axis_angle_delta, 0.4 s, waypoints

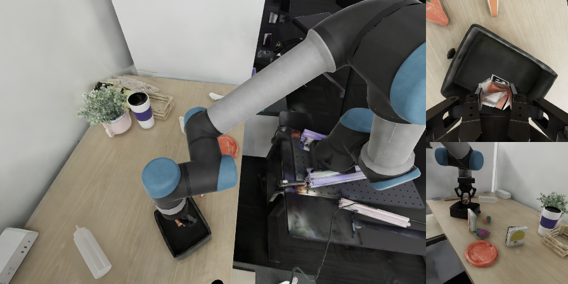R 552 330 105, -1 0 -100, -93 37 1, 34. Camera 427 506 766, 7 -58 -81, -99 -12 0

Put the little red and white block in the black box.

position: -0.1 -0.1 -2.5; rotation: -0.07 0.19 0.98 0.5; gripper: 0.0
